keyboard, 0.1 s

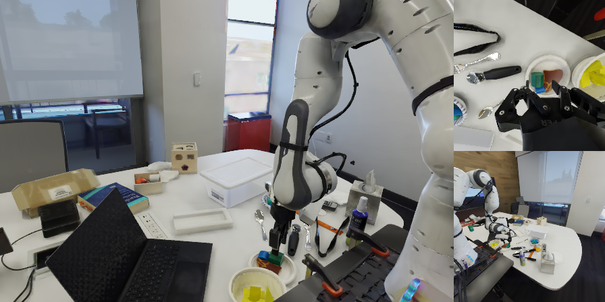R 188 582 725, 2 100 -2, -50 -1 -86, 63. Camera 650, 1 34 94, 100 -4 0

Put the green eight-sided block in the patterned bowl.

> x1
